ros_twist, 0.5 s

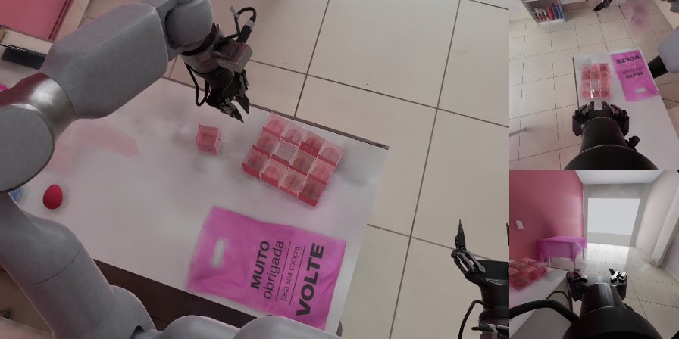R 420 -332 147, 94 23 -27, 25 -97 2, 88. L 475 176 175, -5 -34 -94, -99 16 0, 20. Camera 104 26 1110, 28 9 -96, 32 -95 0

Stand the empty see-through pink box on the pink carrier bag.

right_twist: {linear: {x: 0.000, y: 0.000, z: 0.000}, angular: {x: 0.00, y: 0.00, z: 0.00}}
right_gripper: {position: 0.088}
left_twist: {linear: {x: 0.005, y: -0.013, z: -0.006}, angular: {x: 0.00, y: 0.00, z: -0.01}}
left_gripper: {position: 0.020}
